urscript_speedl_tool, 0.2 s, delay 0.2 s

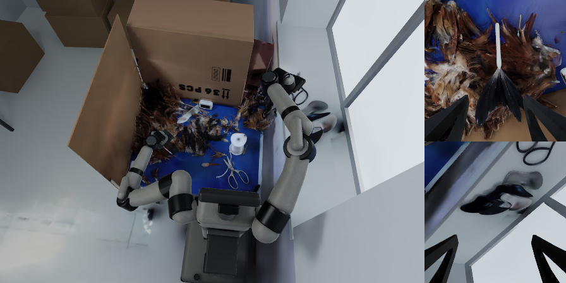R 357 872 683, 38 92 9, 67 -35 65, 89. L -270 1268 653, -17 96 23, -66 6 -75, 66. Camera 1392, 1 89 46, 100 -1 0

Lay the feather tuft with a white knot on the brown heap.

speedl(in_tool([0.000, 0.000, 0.000, 0.00, 0.00, 0.00]), a=5) # right
rq_move(2) # right
speedl(in_tool([0.108, 0.068, -0.036, 0.18, -0.05, 0.23]), a=5) # left
rq_move(129) # left
